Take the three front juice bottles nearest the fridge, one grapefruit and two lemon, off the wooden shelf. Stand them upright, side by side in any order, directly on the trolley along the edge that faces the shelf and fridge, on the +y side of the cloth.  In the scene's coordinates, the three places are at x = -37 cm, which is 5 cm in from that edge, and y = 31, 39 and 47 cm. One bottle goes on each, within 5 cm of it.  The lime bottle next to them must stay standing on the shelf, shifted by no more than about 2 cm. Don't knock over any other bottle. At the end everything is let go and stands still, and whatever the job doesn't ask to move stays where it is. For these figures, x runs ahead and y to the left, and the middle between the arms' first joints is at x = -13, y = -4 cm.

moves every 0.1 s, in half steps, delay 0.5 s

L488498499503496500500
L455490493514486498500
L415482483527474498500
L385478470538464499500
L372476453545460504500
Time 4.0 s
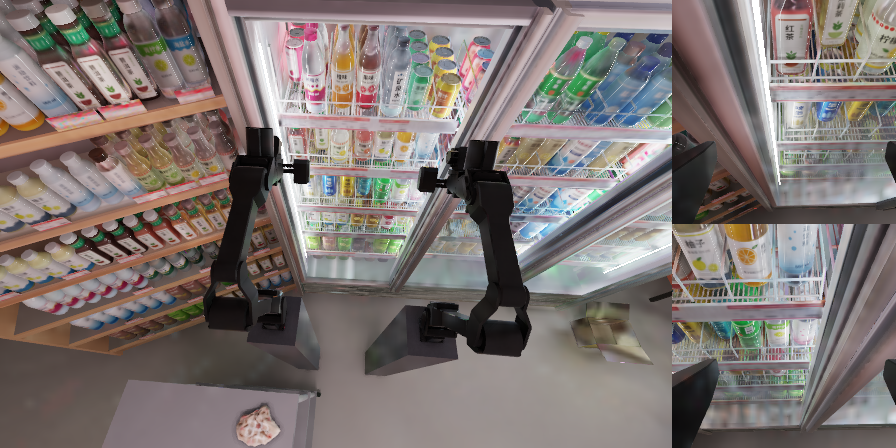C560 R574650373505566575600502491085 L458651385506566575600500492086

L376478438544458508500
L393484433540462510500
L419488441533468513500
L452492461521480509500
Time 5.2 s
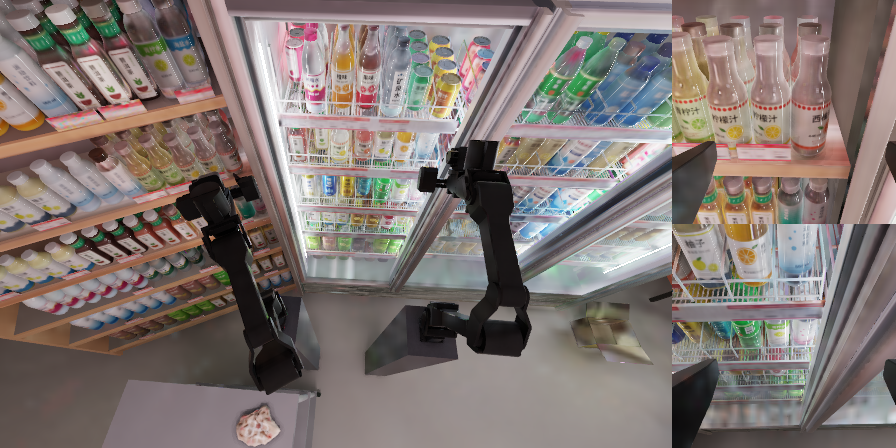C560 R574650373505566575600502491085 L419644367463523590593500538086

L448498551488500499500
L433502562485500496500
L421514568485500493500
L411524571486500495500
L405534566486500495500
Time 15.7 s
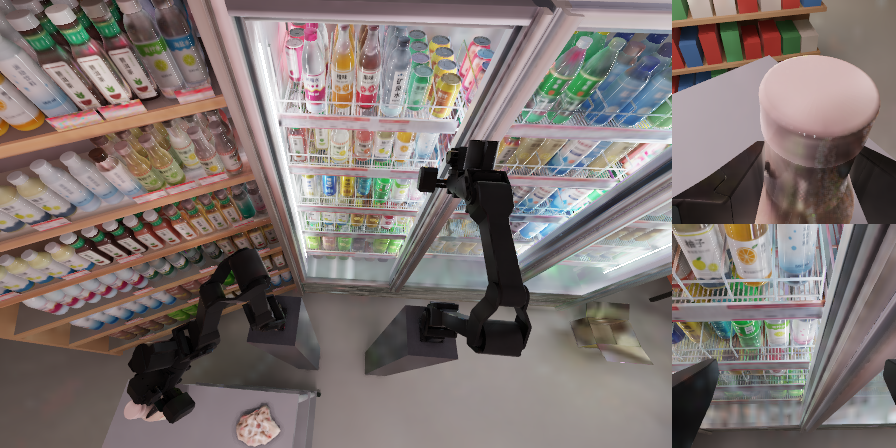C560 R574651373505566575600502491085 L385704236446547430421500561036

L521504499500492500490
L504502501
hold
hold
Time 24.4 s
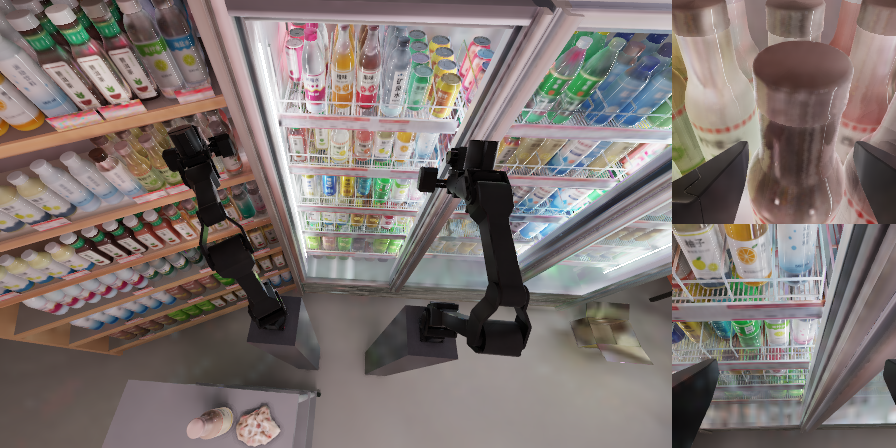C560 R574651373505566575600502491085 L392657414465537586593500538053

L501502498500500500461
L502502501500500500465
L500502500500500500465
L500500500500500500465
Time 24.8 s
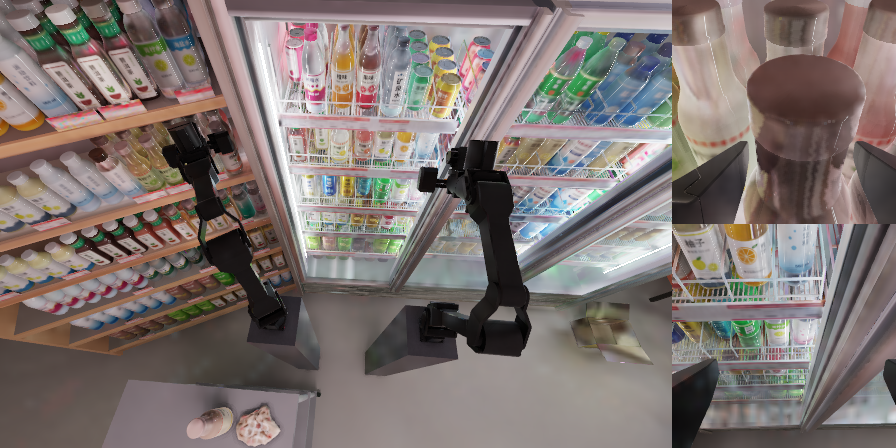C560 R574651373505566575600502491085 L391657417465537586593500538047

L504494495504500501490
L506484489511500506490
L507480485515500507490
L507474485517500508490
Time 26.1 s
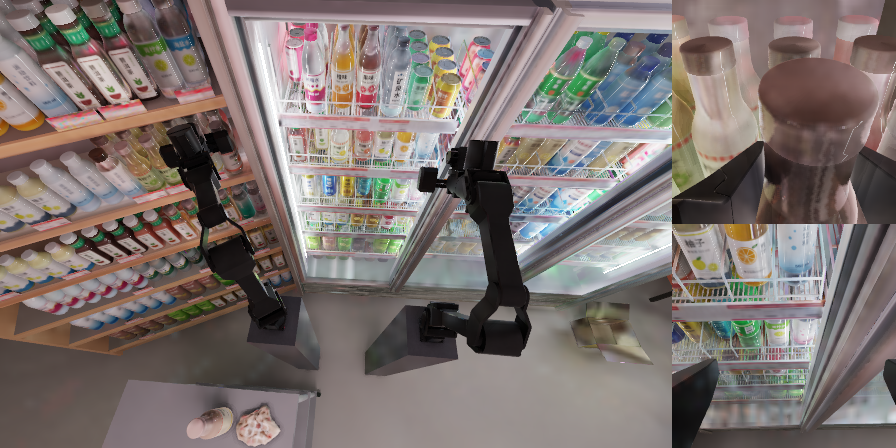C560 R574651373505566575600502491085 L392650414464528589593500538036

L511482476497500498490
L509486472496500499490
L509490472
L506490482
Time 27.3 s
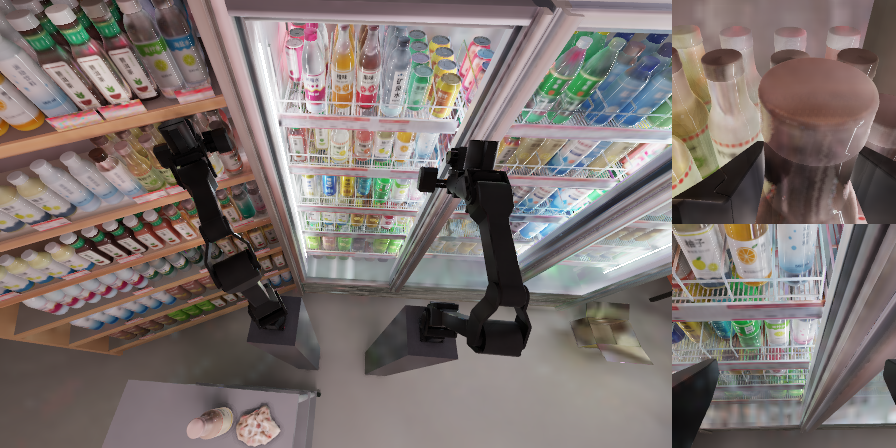C560 R574651373505566575600502491085 L396643405465534587593499538036

L509476479499498502490
L508472476
L508472476
L504478485
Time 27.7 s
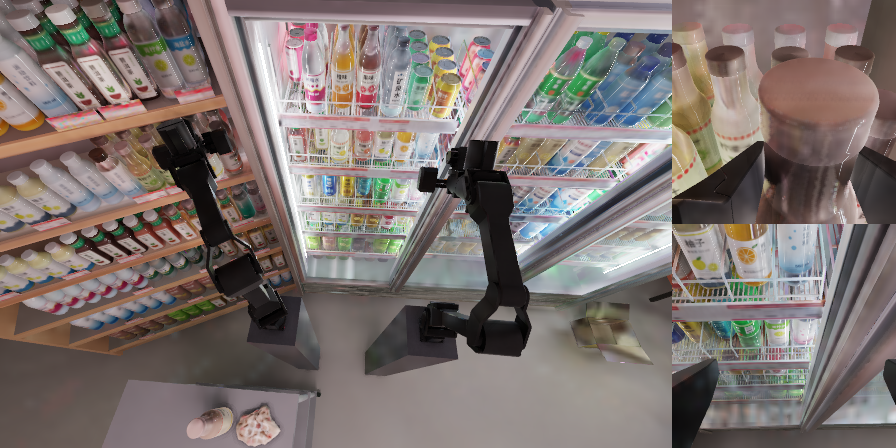C560 R574651373505566575600502491085 L397642403465535587593499537036

L502486494
L498492499
L500492500
L500492500
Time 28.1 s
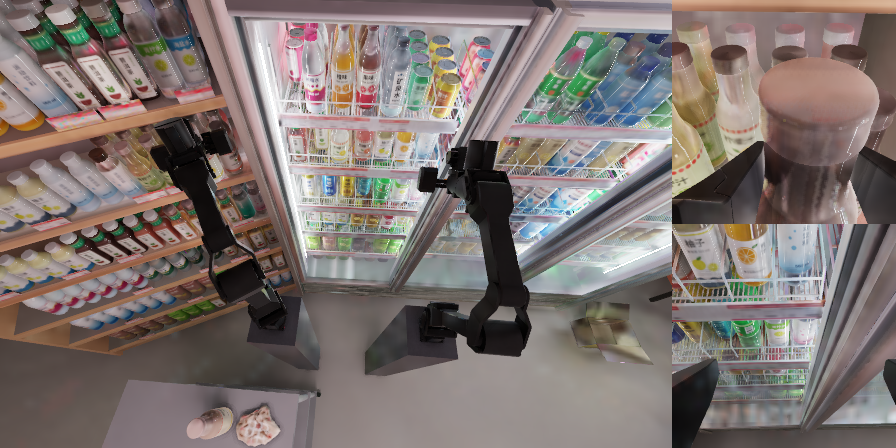C560 R574651373505566575600502491085 L398639399465537586593499538036

L498490499
L498492499
L500496500
hold
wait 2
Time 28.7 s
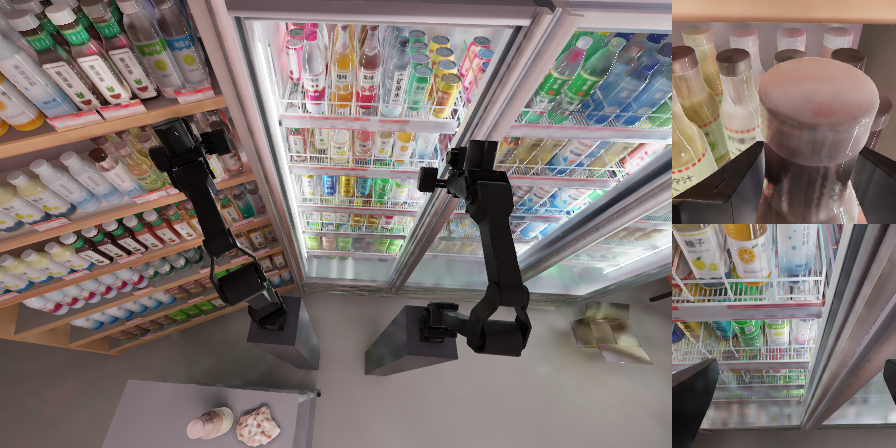C560 R574651373505566575600502491085 L399638398465536586592499538036

L492502497
L470514490498492499490
L439528478498480499490
L406546461498470499490
L380562439498462499490
L361572415500452497490
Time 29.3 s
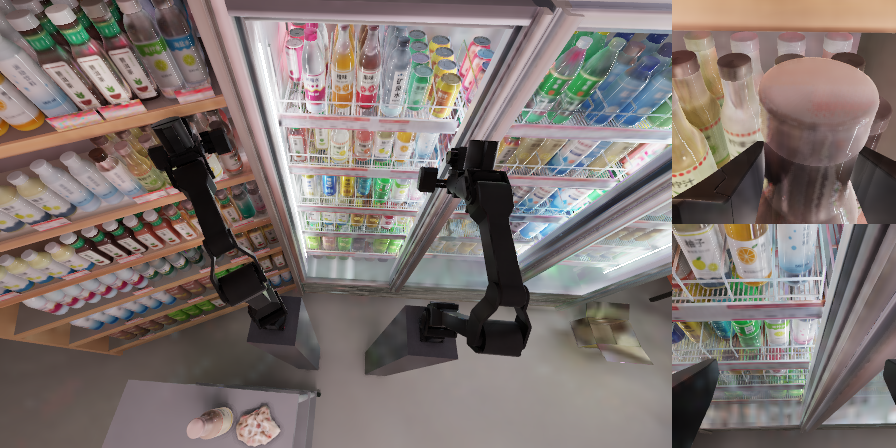C560 R574651373505566575600502491085 L398637398464536586592500538036

L352582387500446497490
L349594358500440497490
L360600328500434497490
L376604297500430497490
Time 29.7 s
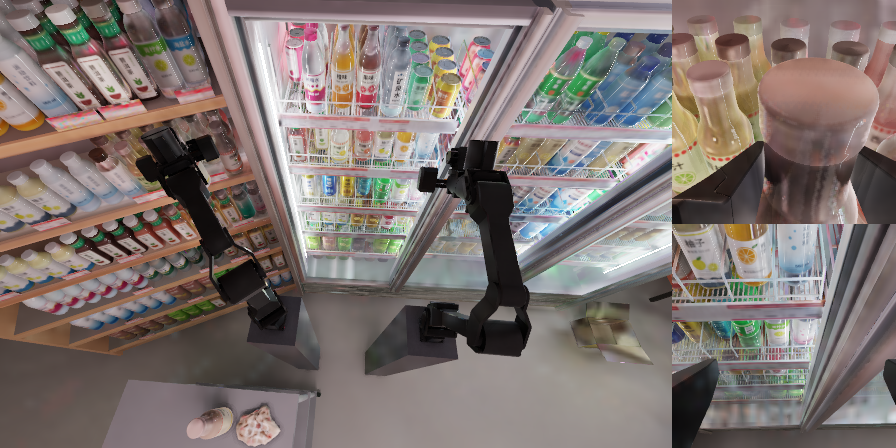C560 R574651373505566575600502491085 L385643392453536580586500551036

L401606271500428497490
L431606254500426497490
L468604245500424497490
L506600241500424497490
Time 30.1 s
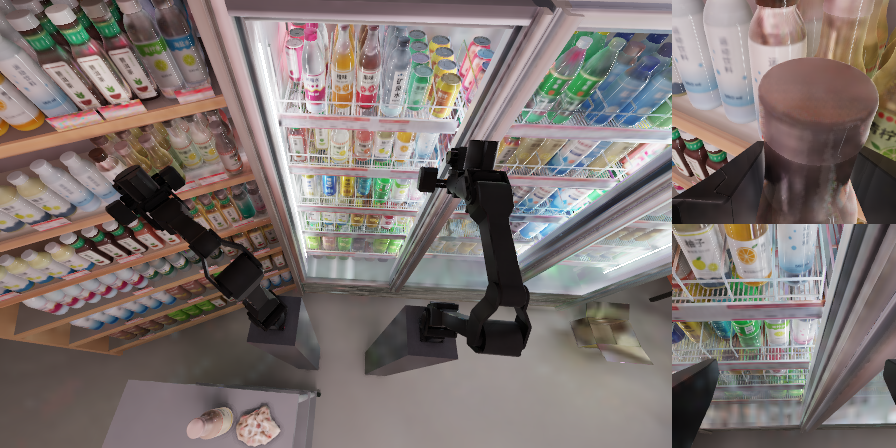C560 R574651373505566575600502491085 L356660367426537556561499580036

L543594249500424500490
L575582266500426500490
L603574289500428500490
L623564315500432500490
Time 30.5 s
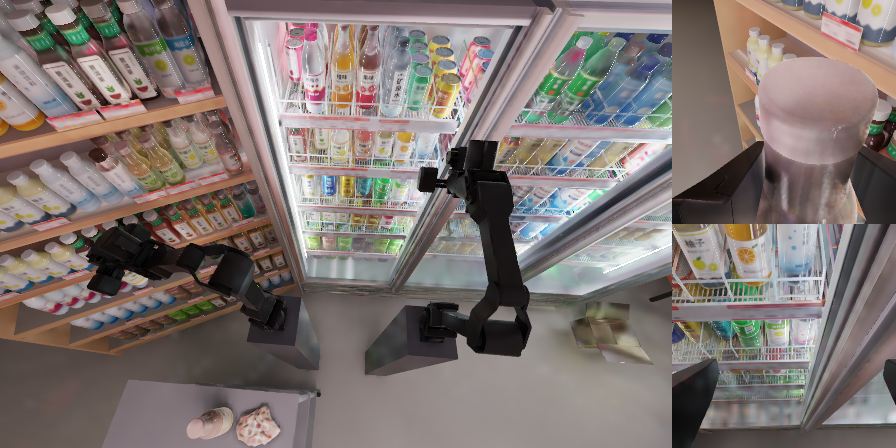C560 R574651373505566575600502491085 L338680320409538513514500599036

L633554345500438500490
L635544376500444500490
L628534404500450500490
L616528427500456500490
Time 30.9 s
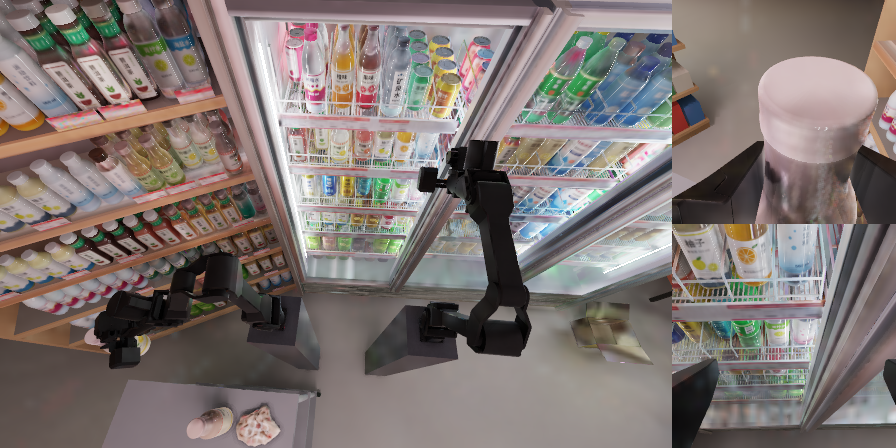C560 R574651373505566575600502491085 L348697271414538465463500593036

L596520450500464500490
L573516467501474498490
L543508483501486498490
L519506495
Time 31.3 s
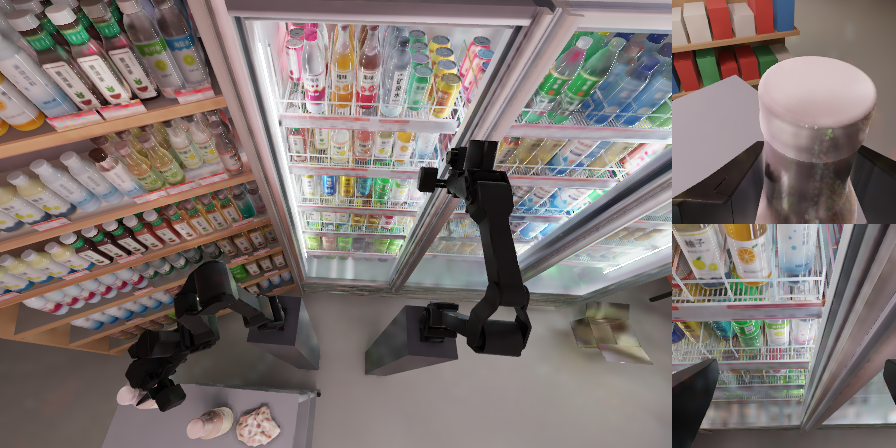C560 R574651373505566575600502491085 L374706242436537433428500569036

L506502499
hold
hold
L502504501
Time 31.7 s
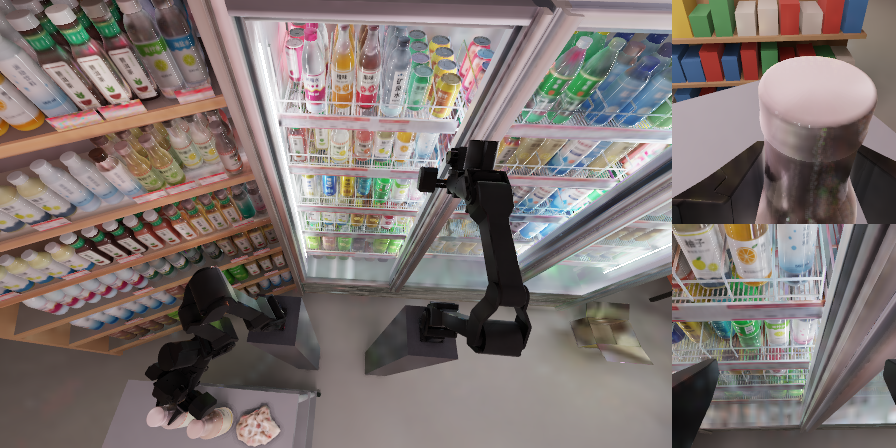C560 R574651373505566575600502491085 L392709233452537420414500552036

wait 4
L502512501
L500524500
L500526500
L500524500
L502520501
L500514500
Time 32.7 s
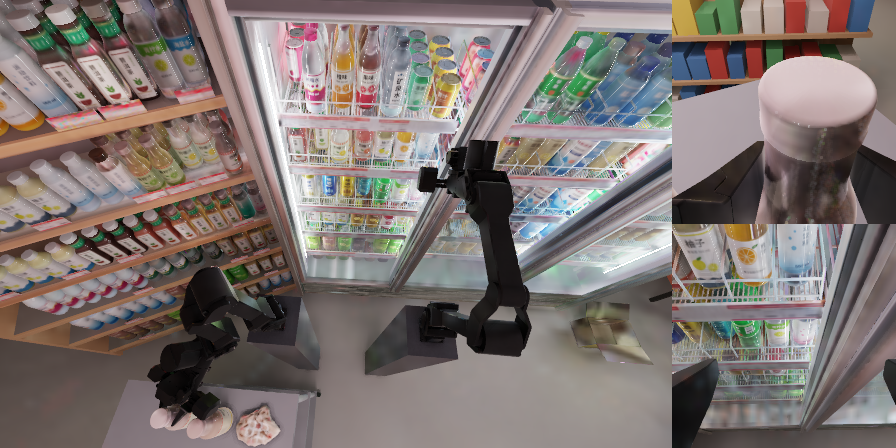C560 R574651373505566575600502491085 L393710232453537420414501551036

L500508500499500502519
L500502500499500502519
L500502500500500500518
L502504501
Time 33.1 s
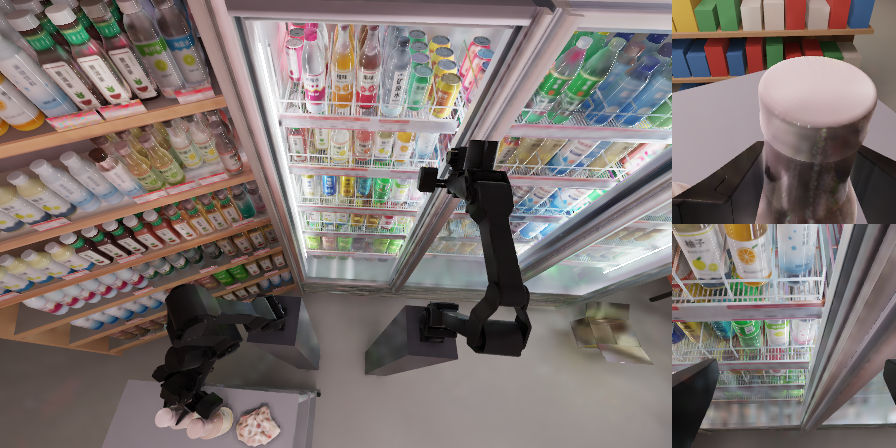C560 R574651373505566575600502491085 L393715232453537420414501551036

hold
hold
hold
hold
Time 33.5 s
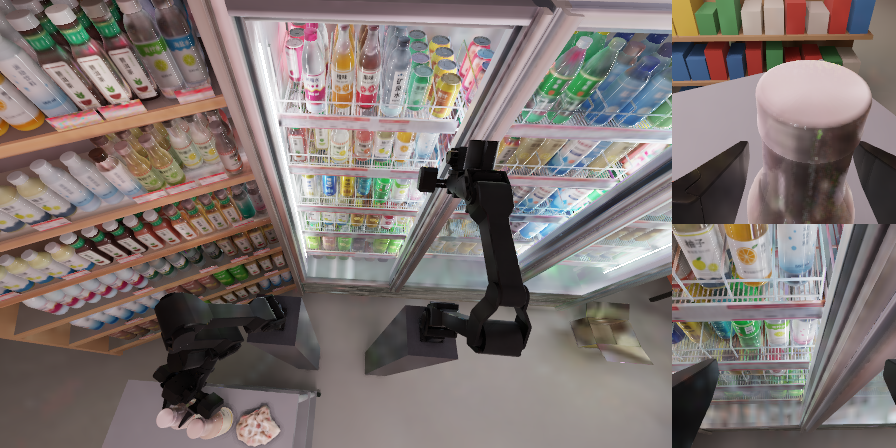C560 R574651373505566575600502491085 L393715232453535419414500550054

L502490501
L500476500
L500472500
L500472500
L501470498
L501470498
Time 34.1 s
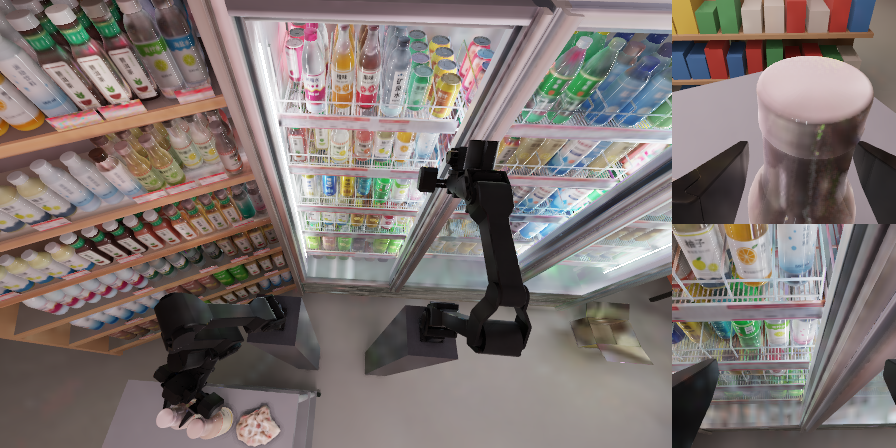C560 R574651373505566575600502491085 L393715232453536419414500550053

L500470500
L497470500
L498470499
L498470499
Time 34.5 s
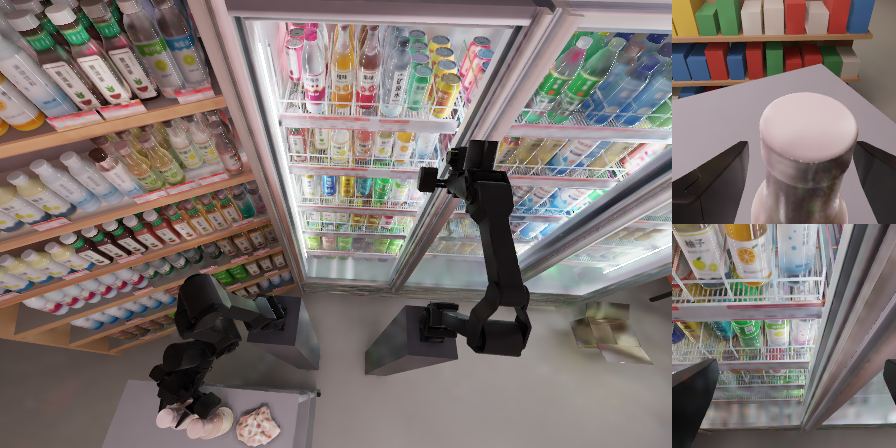C560 R574651373505566575600502491085 L393710232453536420414500551053

L500468500
L500468500
L501480498
L498494499
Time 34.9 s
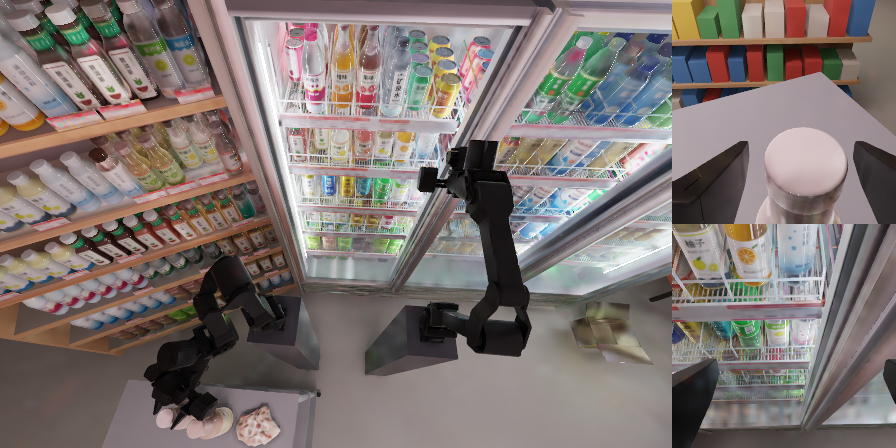C560 R574651373505566575600502491085 L393704232453536420414500551053

hold
hold
hold
hold
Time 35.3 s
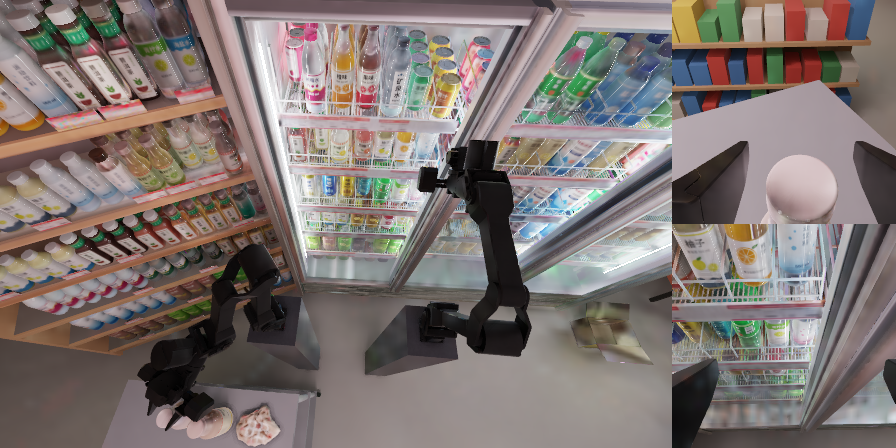C560 R574651373505566575600502491085 L393699232453536420414500550053

L493498502500502500500
L475494513500510500500
L446490532500524500500
L417484553501536498500
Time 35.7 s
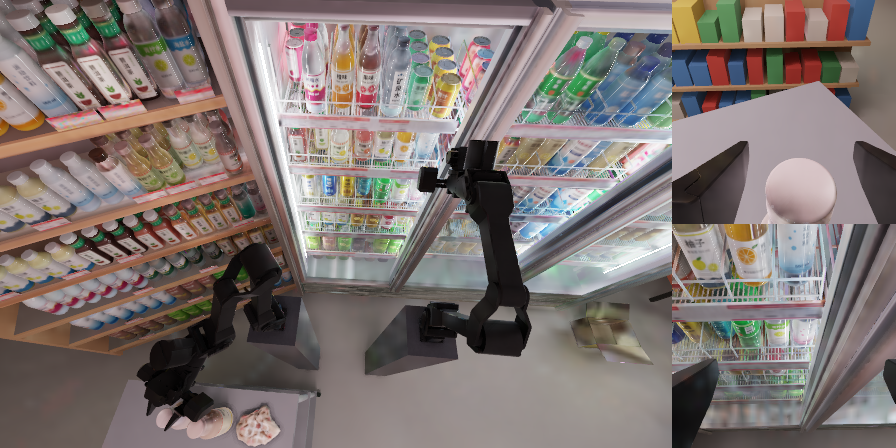C560 R574651373505566575600502491085 L393699232453536420414500551053

L396478577501546498500
L384474603501556498500
L379470632501564498500
L382466661501572498500
L390460690500578500500
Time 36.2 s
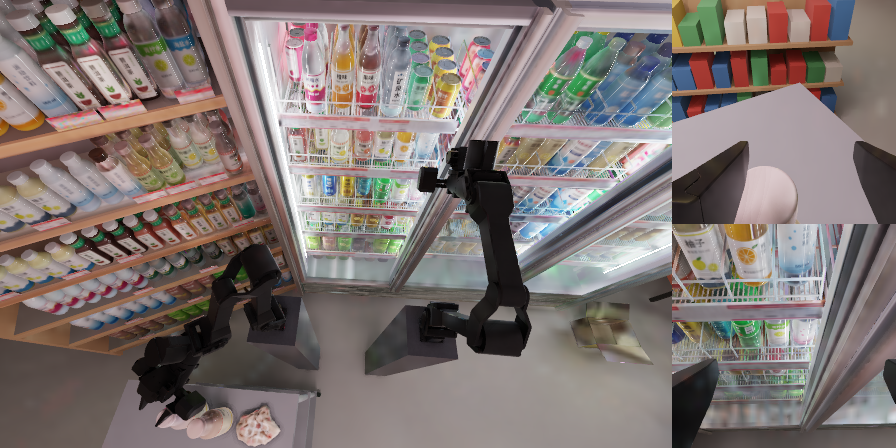C560 R574651373505566575600502491085 L386697236445536425419500559053

L410456718502582501500
L434450741502586501500
L466446756500588500500
L500446764500590500500
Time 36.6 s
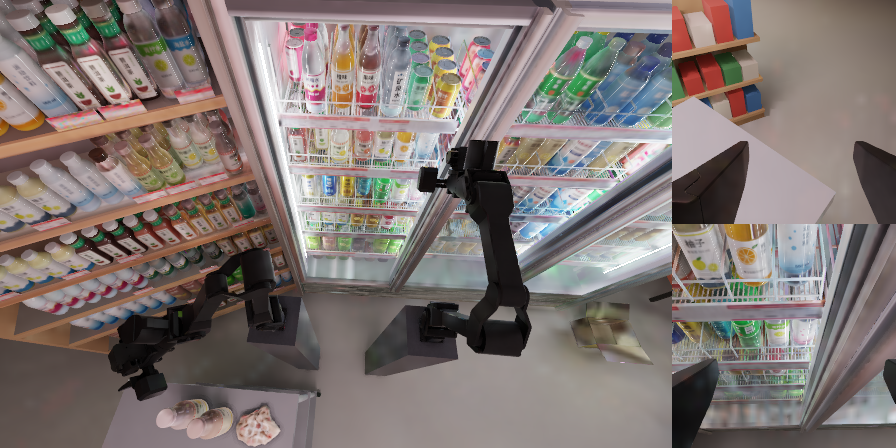C560 R574651373505566575600502491085 L362692259420538453449500586053

L537446762500588503500
L570444755502586504500
L599444736500584503500
L623444715502580504500
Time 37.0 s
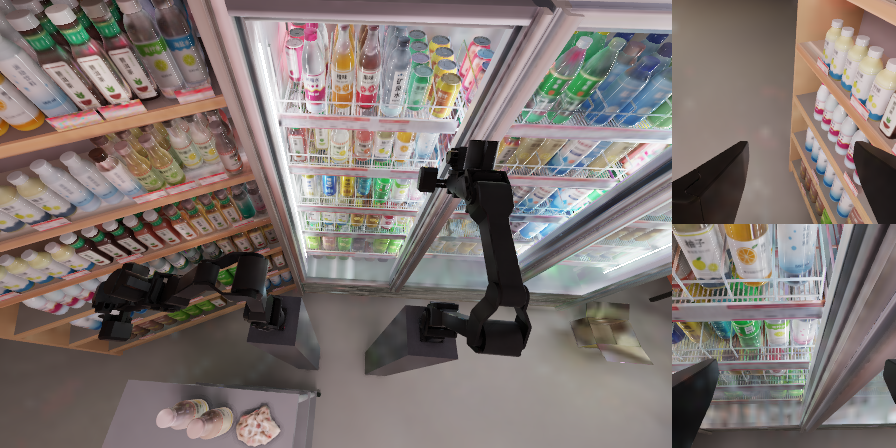C560 R574651373505566575600502491085 L346683303407538505504498600053

L639446687503576502500
L644452658503568502500
L640454627503560502500
L630462599503552502500
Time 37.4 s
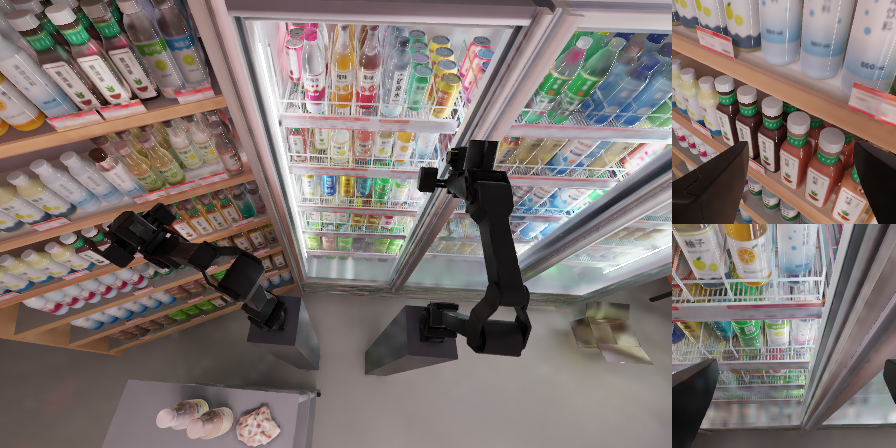C560 R574651373505566575600502491085 L354672355426536557561498579053

L611470572502542501500
L582480547502530501500
L548488526502518501500
L517494511500508500500
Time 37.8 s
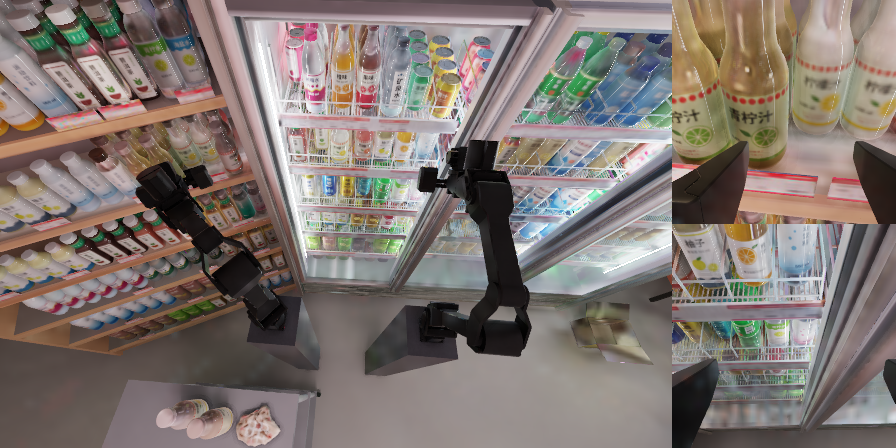C560 R574651373505566575600502491085 L381662391463533587592498540053

L503498502
hold
hold
hold
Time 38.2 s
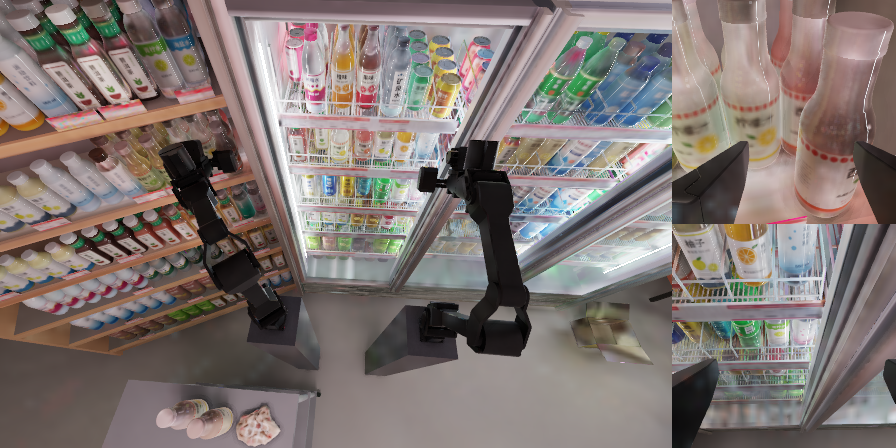C560 R574651373505566575600502491085 L401656405487532594599498515053

L502500511500500500532
L500502523500502500532
L501504528499504502519
L499500527
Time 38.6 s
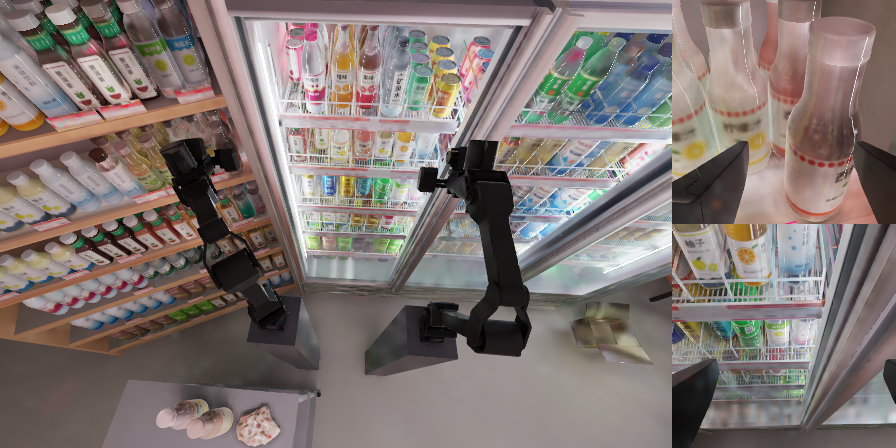C560 R574651373505566575600502491085 L402656405489532594599498513053

L501502528500502500500
L501502528500502500500
L501502528500504500500
L501498528
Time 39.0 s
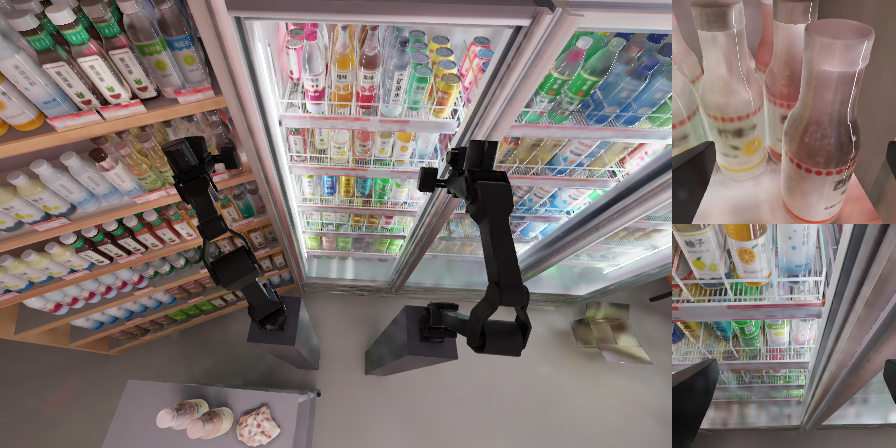C560 R574651373505566575600502491085 L402656408490532594599498512087

L501500528500504500500
L504502528
L499502527
L501500526500502500500
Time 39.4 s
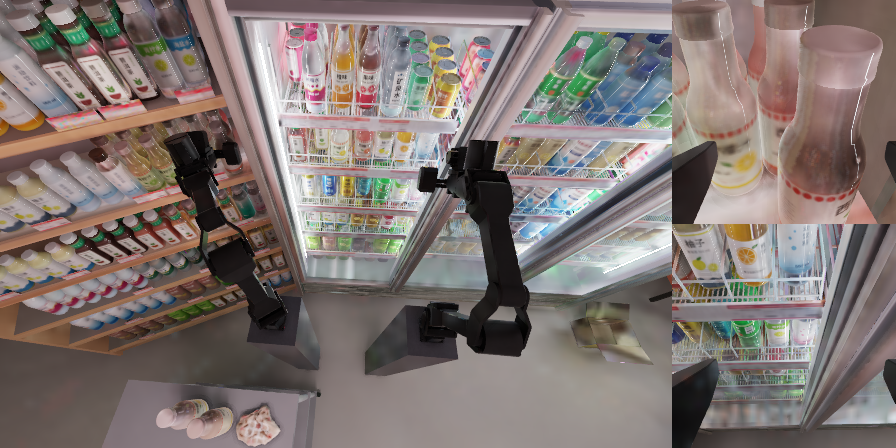C560 R574651373505566575600502491085 L403656414491532594600499509085

L500500520
L498500516
L501500508500502500460
L500502503500502500460
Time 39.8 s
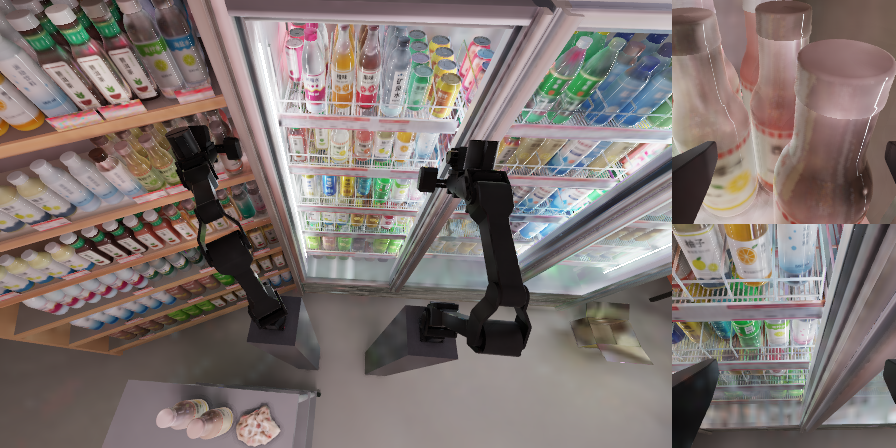C560 R574651373505566575600502491085 L403657419494532595600499507085

L500500500500502500460
L498502499498500499460
L497502500498498499462
L500500500500500500464
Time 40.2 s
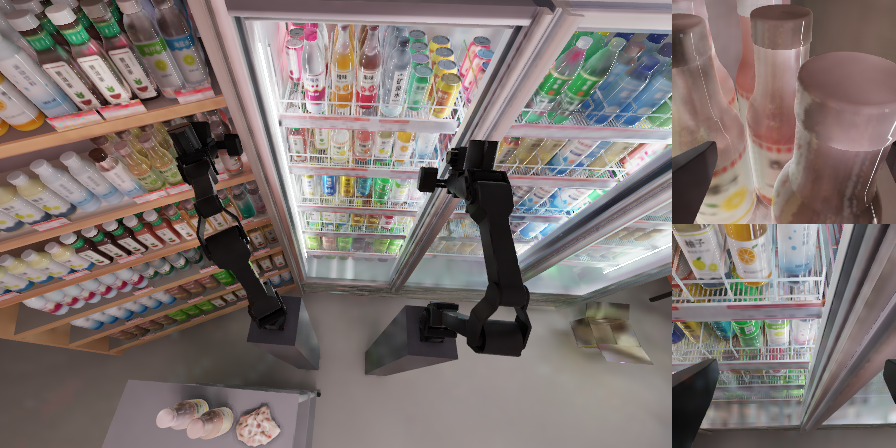C560 R574651373505566575600502491085 L403657423494532595600499506078

L500500500500500500465
L502502501500500500465
L499494494506498499490
L501486488513496500490
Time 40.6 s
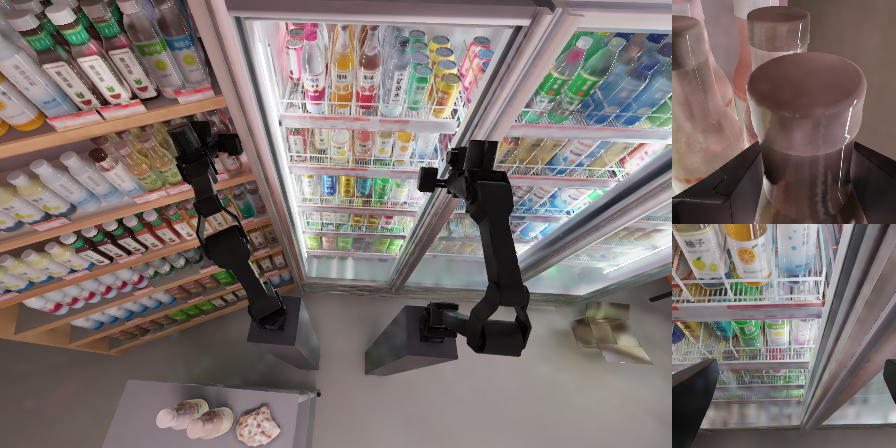C560 R574651373505566575600502491085 L403657423496532595600499505037

L502482481519496502490
L500478477522494501490
L501470483519496502490
L500462487513498503490
L502460494506500502490
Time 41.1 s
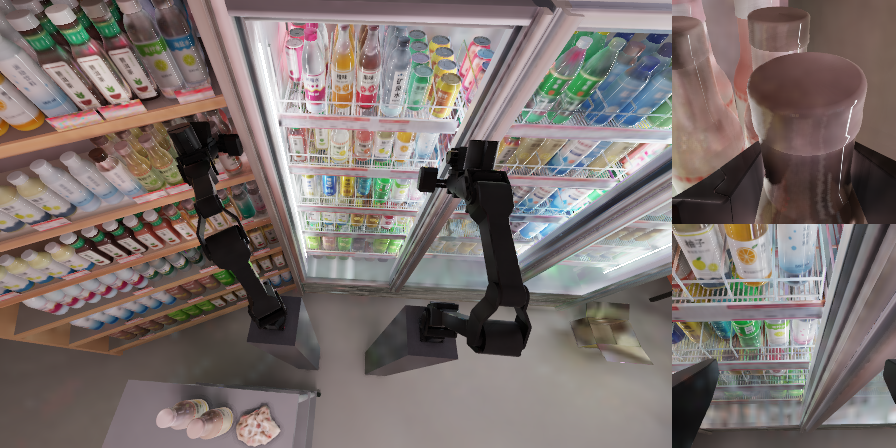C560 R574651373505566575600502491085 L403657423495530595600499506036

L500462497
L501460498
L501460498
L504460495
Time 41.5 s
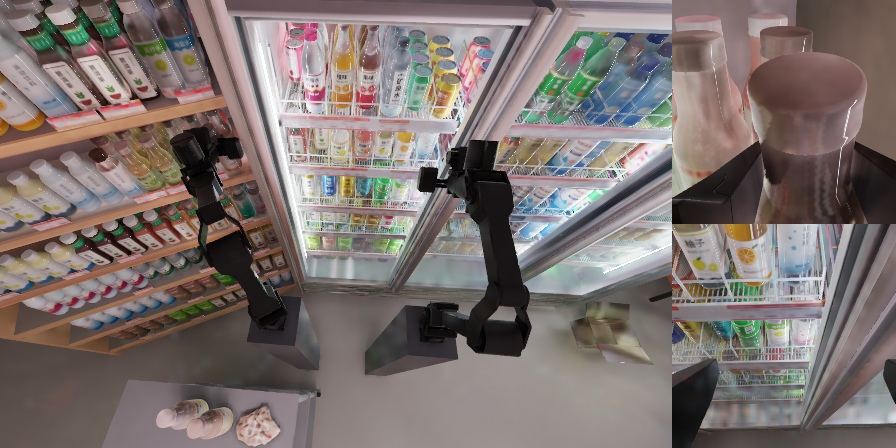C560 R574651373505566575600502491085 L403654419491520598600498509036

L503460492
L501470483499498502490
L499476474497498500490
L502486471496498502490
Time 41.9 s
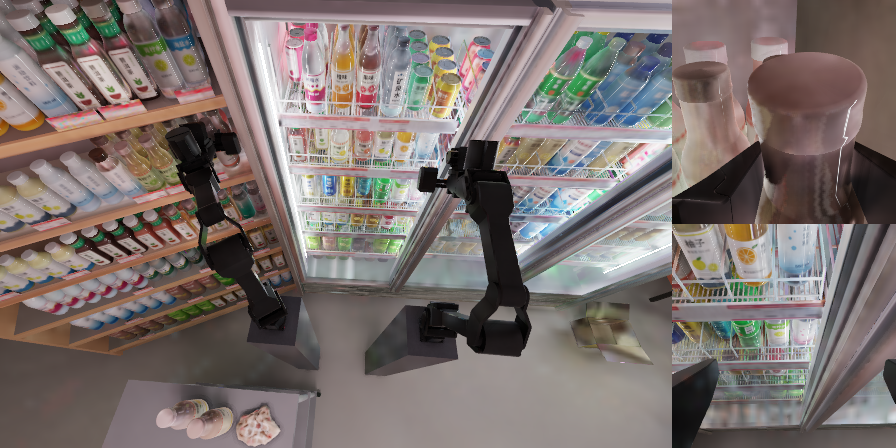C560 R574651373505566575600502491085 L403648419491519598600498509036

L502490471496496502490
L502492471494498501490
L505490471496498499490
L500492480
